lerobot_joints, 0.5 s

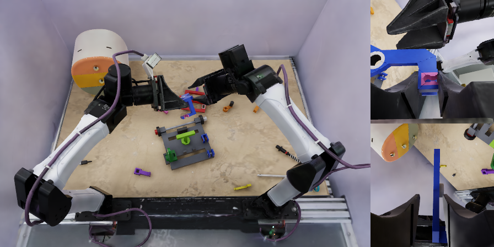R joints 33 91 101 -59 -11 95, 314 -27 320, 44 51 -74, -69 -34 -64, 35. L joints -27 74 67 -7 48 -42, 255 17 346, 24 -96 -17, -55 -28 79, 25. Camera -162 13 966, 49 -1 -87, -1 -100 0
{"right_j1.pos": 32.5, "right_j2.pos": 90.6, "right_j3.pos": 101.0, "right_j4.pos": -58.8, "right_j5.pos": -11.1, "right_j6.pos": 94.9, "right_grip.pos": 38, "left_j1.pos": -26.8, "left_j2.pos": 73.7, "left_j3.pos": 67.1, "left_j4.pos": -7.4, "left_j5.pos": 47.9, "left_j6.pos": -42.0, "left_grip.pos": 28}

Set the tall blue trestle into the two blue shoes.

{"right_j1.pos": 32.6, "right_j2.pos": 90.9, "right_j3.pos": 101.0, "right_j4.pos": -59.0, "right_j5.pos": -10.9, "right_j6.pos": 94.9, "right_grip.pos": 38, "left_j1.pos": -26.8, "left_j2.pos": 73.7, "left_j3.pos": 67.7, "left_j4.pos": -7.7, "left_j5.pos": 47.5, "left_j6.pos": -42.0, "left_grip.pos": 0}
